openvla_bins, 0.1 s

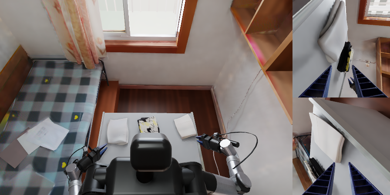R 404 328 1328, -39 -6 92, 40 89 23, 30. L -308 372 1282, 55 -47 69, 11 -78 -61, 46. Camera 1355, 1 -56 -83

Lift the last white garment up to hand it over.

127 128 128 128 128 128 78 128 128 128 128 128 128 111
